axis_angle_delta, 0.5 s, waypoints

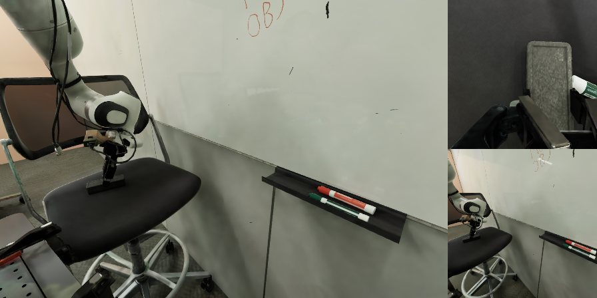R 430 390 -92, -38 17 -91, 41 91 0, 46. Camera 169 -375 306, 75 55 -38, 59 -81 -1

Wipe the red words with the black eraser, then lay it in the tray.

position: 1.0 -3.6 11.6; rotation: 0.68 -0.39 -0.63 14.1; gripper: 0.6
